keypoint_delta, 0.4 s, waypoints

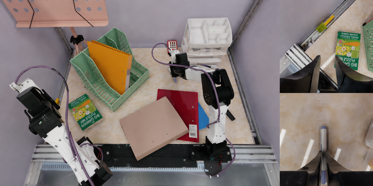R 174 911 672, -24 69 69, 95 0 33, 9. L -424 650 313, -57 58 59, 72 0 70, 30. Camera 937, -4 87 50, 100 4 0

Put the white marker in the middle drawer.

R498509502508503501490502495 L500500500504500503497500497
